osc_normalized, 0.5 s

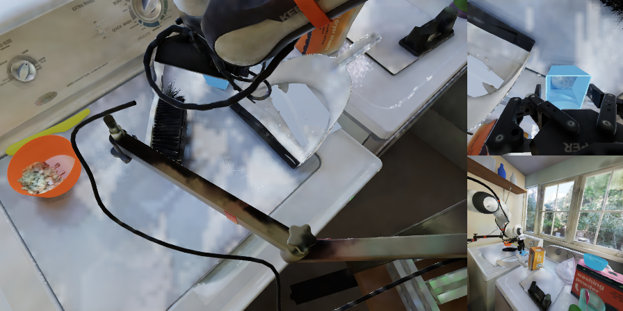R 458 -523 34, -15 -18 -97, 81 -59 -2, 76. Camera 566 -62 533, -13 -44 -89, -96 28 0

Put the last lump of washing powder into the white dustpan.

[-0.023, 0.026, 0.234, 0.012, 0.001, 0.053, -1.00]
